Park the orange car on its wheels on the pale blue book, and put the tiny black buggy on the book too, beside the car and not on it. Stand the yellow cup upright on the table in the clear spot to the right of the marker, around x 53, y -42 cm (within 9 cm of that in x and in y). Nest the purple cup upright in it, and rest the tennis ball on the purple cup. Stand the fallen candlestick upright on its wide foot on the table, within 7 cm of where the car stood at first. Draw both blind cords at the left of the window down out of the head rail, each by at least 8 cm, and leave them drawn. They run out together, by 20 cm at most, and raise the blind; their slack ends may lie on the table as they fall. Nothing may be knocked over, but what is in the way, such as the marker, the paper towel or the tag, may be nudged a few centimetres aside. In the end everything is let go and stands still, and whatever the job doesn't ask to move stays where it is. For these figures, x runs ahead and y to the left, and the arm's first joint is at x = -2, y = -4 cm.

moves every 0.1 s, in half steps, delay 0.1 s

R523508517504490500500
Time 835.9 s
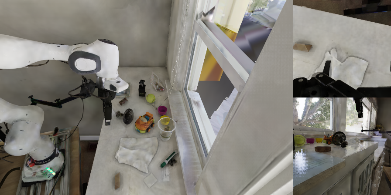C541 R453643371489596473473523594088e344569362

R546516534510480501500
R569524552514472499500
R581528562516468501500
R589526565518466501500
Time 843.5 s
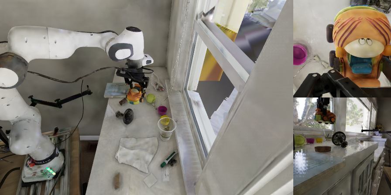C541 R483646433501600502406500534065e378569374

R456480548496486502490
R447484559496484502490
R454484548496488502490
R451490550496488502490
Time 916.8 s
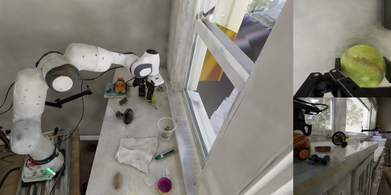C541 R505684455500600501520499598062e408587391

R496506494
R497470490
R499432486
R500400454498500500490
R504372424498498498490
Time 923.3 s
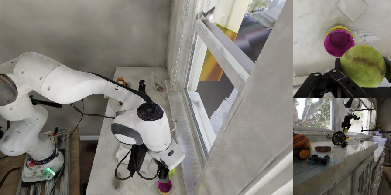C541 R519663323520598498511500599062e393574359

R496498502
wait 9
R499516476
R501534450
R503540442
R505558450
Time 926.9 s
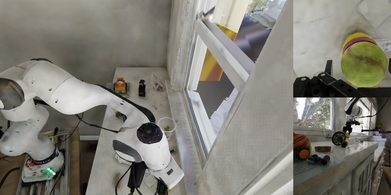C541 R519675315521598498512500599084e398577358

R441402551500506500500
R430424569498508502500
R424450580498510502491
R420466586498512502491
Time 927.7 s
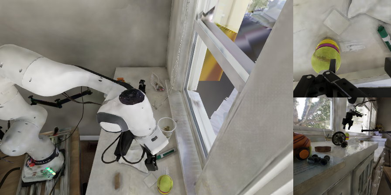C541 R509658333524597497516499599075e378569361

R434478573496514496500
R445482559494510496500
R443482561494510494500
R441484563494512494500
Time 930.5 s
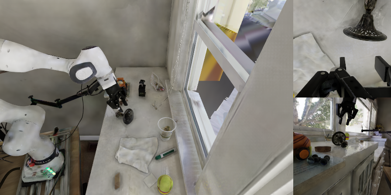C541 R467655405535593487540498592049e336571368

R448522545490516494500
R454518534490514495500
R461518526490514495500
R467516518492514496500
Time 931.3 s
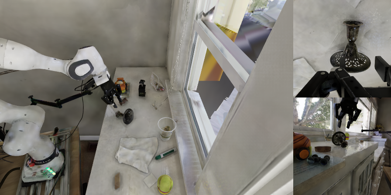C541 R458662418536592483546498589049e334572370

R486510503492508496500
R488508501492508496500
R490508501492508496500
R490510503492508496500
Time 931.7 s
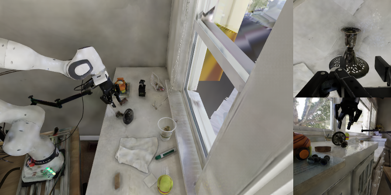C541 R455663421537591482548498588049e333572371

R492508500492508496500
R496506496492506498500
R501504490492506498500
R501502488494506498500
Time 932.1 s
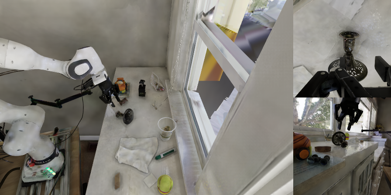C541 R454664422537591481548498588049e333572372

R501502488494506498500
R501500488494506498500
R501500490494506498500
R500500492494504500500
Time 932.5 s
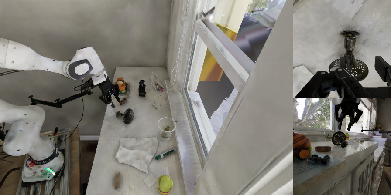C541 R454664422538590480549499587049e333572372

R500500494
R502498496
R504496498
R504496500
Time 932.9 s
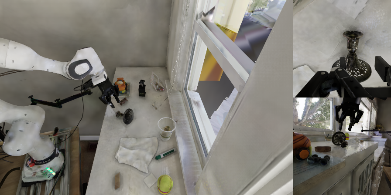C541 R454665421538590478550500586049e333572372

R504496502
R502496502
hold
hold
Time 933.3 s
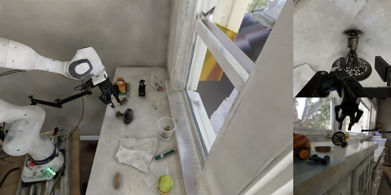C541 R454664421538590477551501586049e333572372

hold
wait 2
R512526491493500488500
R523552483485500475500
R523554485487502475500
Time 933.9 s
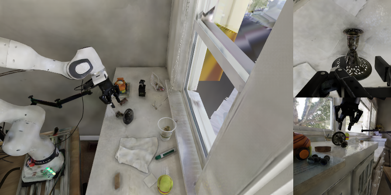C541 R455665420539588475551502586049e334572373

R523572483489502473500
R527576481489502471500
R525574483493500476500
R519570487497500482500
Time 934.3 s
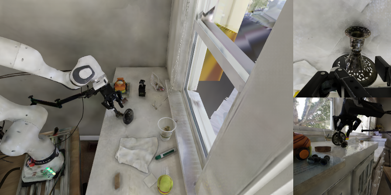C541 R459674417550580466552503585049e336572380

R510554493503498490500
R508538498504498494500
R504526500506498496500
R502520502506498496500
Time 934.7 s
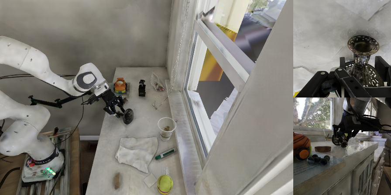C541 R461681416553577464553503585049e339572385

R500516504506498496460
R498512504504498496460
R498512504504498498460
R498510504504496498463
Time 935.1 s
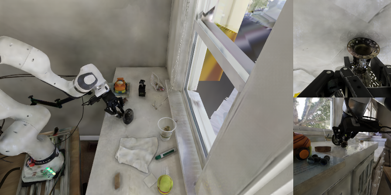C541 R462682416553577464553503585033e340572386

R498508502506498498472
R498508502504498498477
R496508500504498498477
R494508498502498498477
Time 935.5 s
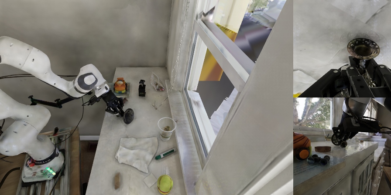C541 R462682416554577466552501585023e340572386

R494508496
R492508496
R492508496
R492508496
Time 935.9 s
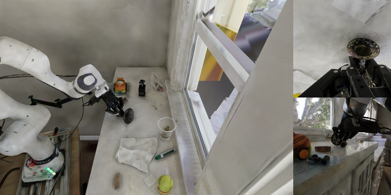C541 R462682417555576467552500586023e339573386

R496486494491492512490
R498462494481482521490
R503452490473474529490
R510444495468470534490
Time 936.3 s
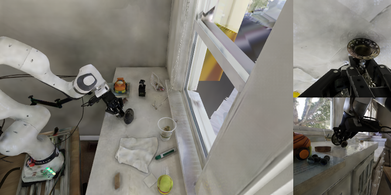C541 R462681415554577466547506588023e339572385

R518446501466468536490
R522452503466468538490
R524458503466468538490
R524460503466466540490
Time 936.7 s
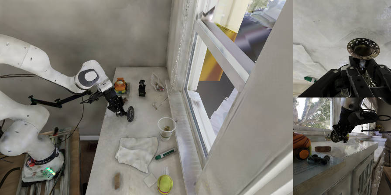C541 R464676413549578461531526591023e342571382

R524460503464466540490
R526458501464466540490
R528456501464466538490
R530456500464466538490
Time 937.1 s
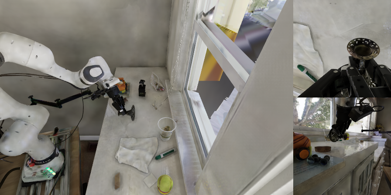C541 R467673412542579456510544589023e349569381

R530456498464466538490
R530458498462466538490
R530460498462466538490
R530462498462466538490
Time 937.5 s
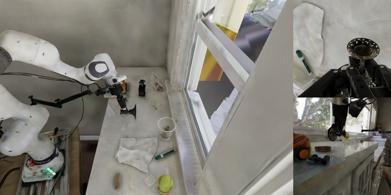C541 R470670411538577449487559580023e357568380

R530464498464466538490
R530464498464468538490
R528466497464468538490
R528466499462468536490
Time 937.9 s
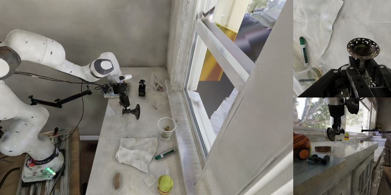C541 R474668409535574442465567565023e364568379

R528468499462468536490
R528470499462468536490
R528470499462468538490
R528470497462468538490
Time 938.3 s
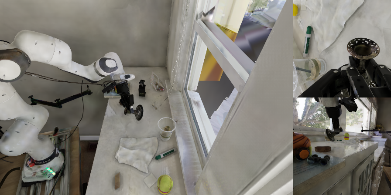C541 R477667408534569436445570545023e372569379

R528472497462468538490
R528472497462468538490
R526474497462468536490
R526474497462468536490
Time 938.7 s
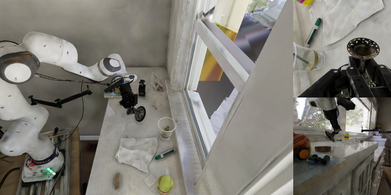C541 R481667406535563431427565523023e379570379

R526474497462470536490
R526474497462470536490
R528476497462470536490
R528476495462470536490
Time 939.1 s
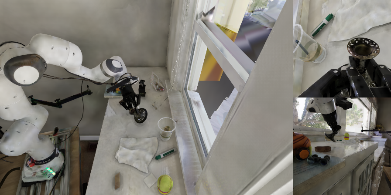C541 R484667405538557427416554499023e384572379

R526476495462472534490
R524476495464474532490
R520476497469480524490
R520476497471480525490
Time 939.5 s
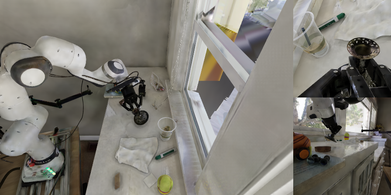C541 R487668404541551425411539478023e387573379

R522474495469480524490
R520474495471482523490
R514474495477490515490
R508474496486496509490
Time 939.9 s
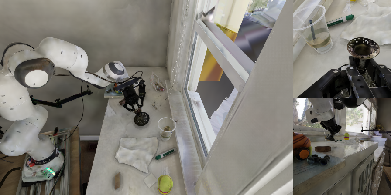C541 R489668404545548424411527464023e390574379

R504472496490500505490
R504470496490502503490
R504470496492502504490
R504470496492502502490
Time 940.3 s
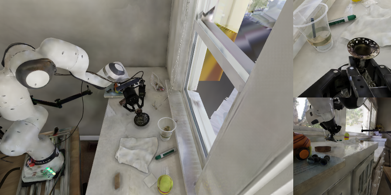C541 R490668404545547424411524461023e390574380

R504472498494502502490
R504480498
R502488498
R500496498
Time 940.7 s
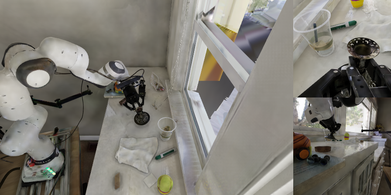C541 R490665404545545422411522461023e390574380

hold
R498502500
R496504500
R496504500
R496504500
R496502500
R496502500
R496502500
hold
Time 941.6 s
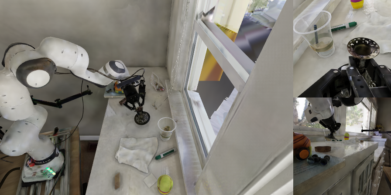C541 R490664403544545422410522461023e390574380

hold
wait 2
R506502498490492507490
R512504495481482517490
R520512493473474525490
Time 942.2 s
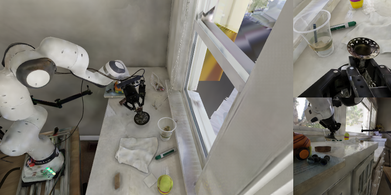C541 R490665403544545422410519460023e390574380

R526518491469468526490
R524540493475474521490
R520558497483482513490
R516558501492488506490
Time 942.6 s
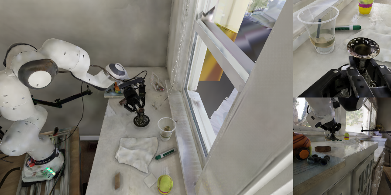C541 R492667402548541422414503449023e392575380

R516550505496492502490
R514534505498494500490
R514522505
R514512507500496494535
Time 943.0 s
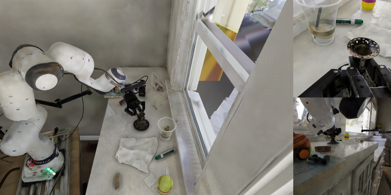C541 R492674401548540422416497446023e396577380

R514506507500496494535
R512504507502496494535
R512504505502498494527
R512506505502498494518
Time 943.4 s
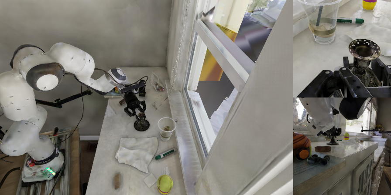C541 R492674402549540422416497446044e396577381

R510506503502498496509
R506508504
R504508504
R504508504
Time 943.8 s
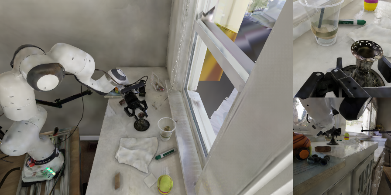C541 R493674402550539423416499445058e397577381

R502504502
hold
hold
hold
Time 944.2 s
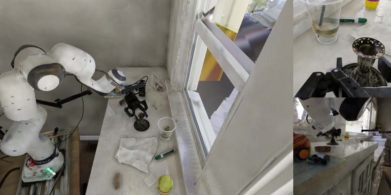C541 R493675402550539423416500445058e397577381

R491464514
R483428527
R490392544498494500500
R493366552496486500500
R509352559494478500500
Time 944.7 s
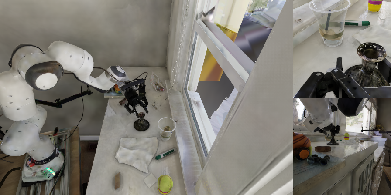C541 R495668407553539425418502443058e394576381

R523352559494470498500
R535356562494466498500
R543360560492462498500
R549364561490460497500
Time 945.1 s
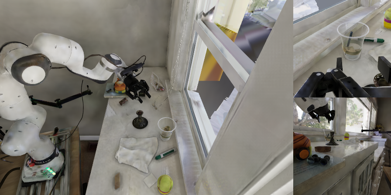C541 R499648418564537433427504432058e385572381

R553366561490460497500
R555368559490460497505
R555368559490460497505
R555368559490460497506
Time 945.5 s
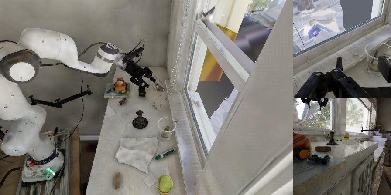C541 R508629429578534447443504418060e378570380

R555368559490460495500
R557370559490462495500
R559370559490462495500
R559372561490462495500
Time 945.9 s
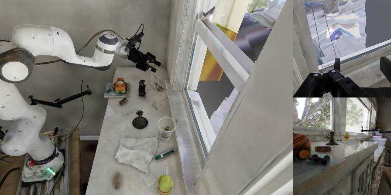C541 R516609439588530464461504408064e376570379

R561372561490460495500
R546412542490472497500
R533452522492484500500
R522488509494494502500
